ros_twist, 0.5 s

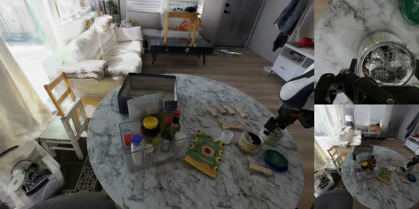R 394 -315 49, 1 -1 -100, 34 94 -1, 87. Camera 374 431 566, 59 -51 -62, -62 -78 5

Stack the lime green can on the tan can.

twist: {linear: {x: -0.001, y: 0.001, z: 0.001}, angular: {x: 0.00, y: 0.00, z: 0.00}}
gripper: {position: 0.088}
